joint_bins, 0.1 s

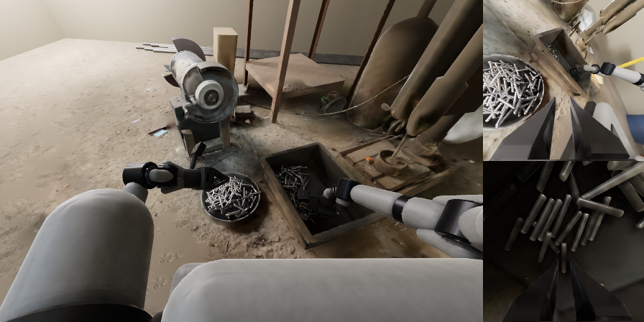R joints -25 35 -50 -67 -15 26 -46, 468 -252 19, 2 9 -100, 96 -26 0, 20. L joints 12 33 8 -125 45 67 -39, 466 117 247, 32 -83 -45, -48 -56 68, 23. Torso joints 12. Base. Camera 65 59 748, 69 0 -72, 0 -100 0

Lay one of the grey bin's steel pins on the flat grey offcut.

128 127 128 129 128 128 128 0 128 128 128 128 128 128 128 67 128 128 128 128
